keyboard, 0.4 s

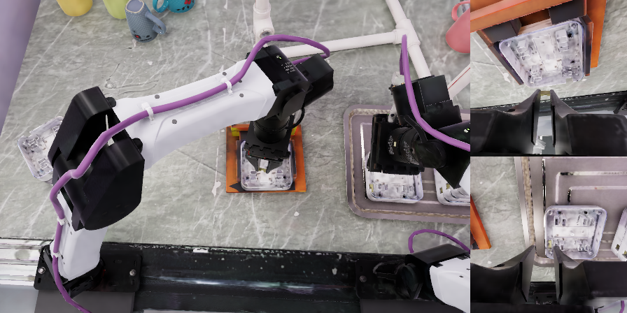R 263 623 210, 2 92 39, 100 1 -7, 30. L 41 627 208, 2 100 0, 97 -2 -25, 16. Camera 706, -2 94 34, 100 2 0

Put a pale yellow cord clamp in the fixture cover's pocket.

L> d17 f25 s1 q4 x7
